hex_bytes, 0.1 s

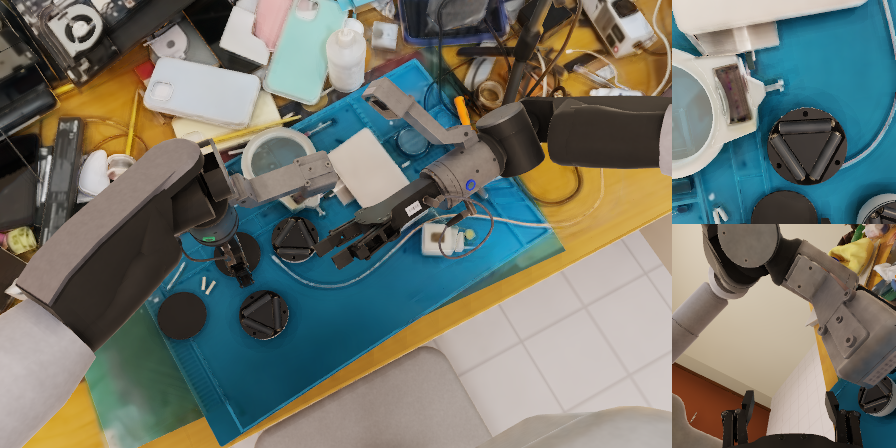R -1 638 185, -82 0 -57, -29 87 41, 69. L -142 789 229, -1 100 3, 42 3 -91, 70. Camera 810, 0 95 32, 100 0 0

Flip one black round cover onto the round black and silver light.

8008008008008008000108007F8816800800800000
